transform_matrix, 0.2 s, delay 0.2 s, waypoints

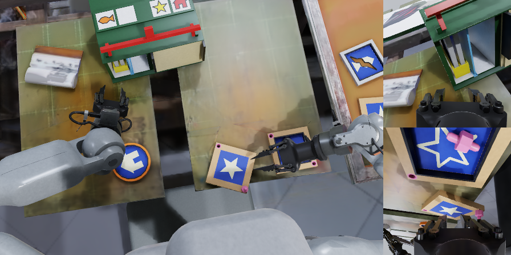R 246 -201 50, 1 83 -55, -99 -7 -13, 29. L 532 159 57, 78 -5 -63, -26 -93 -25, 47. Camera 112 5 1153, 24 -4 -97, -18 -98 0
right matrix: 0.142 -0.990 0.012 0.246 -0.548 -0.069 0.834 -0.201 -0.824 -0.125 -0.552 0.050; gripper: 0.029
left matrix: 0.574 -0.260 0.777 0.532 -0.357 -0.933 -0.048 0.159 0.737 -0.250 -0.628 0.057; gripper: 0.047

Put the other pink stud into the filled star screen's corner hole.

right matrix: -0.170 -0.823 0.542 0.267 -0.355 0.564 0.745 -0.250 -0.919 -0.066 -0.389 0.052; gripper: 0.030
left matrix: 0.248 -0.565 0.787 0.564 -0.800 -0.577 -0.162 0.277 0.546 -0.590 -0.595 0.071; gripper: 0.048
